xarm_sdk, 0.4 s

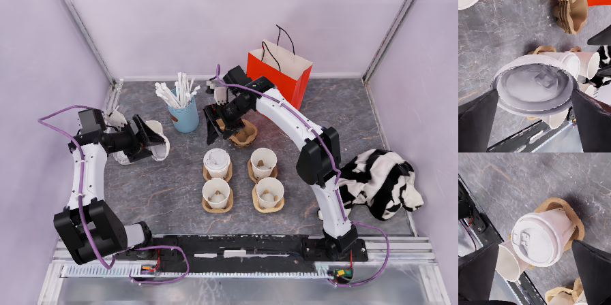R 328 72 175, -8 68 -73, 60 -55 -58, 85. L 286 271 190, 56 -55 -62, 12 -68 72, 80. Camera -172 4 953, 49 3 -87, 1 -100 -3
right.set_servo_cartesian([327.8, 72.1, 174.6, -141.7, -21.3, 31.2])
right.set_gripper_position(840)
left.set_servo_cartesian([286.0, 271.4, 190.4, 130.7, -18.3, 30.0])
left.set_gripper_position(792)

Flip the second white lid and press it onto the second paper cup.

right.set_servo_cartesian([362.2, 90.3, 181.7, -118.8, -18.7, 22.8])
right.set_gripper_position(850)
left.set_servo_cartesian([326.3, 208.8, 188.7, 105.6, -23.3, 37.8])
left.set_gripper_position(817)
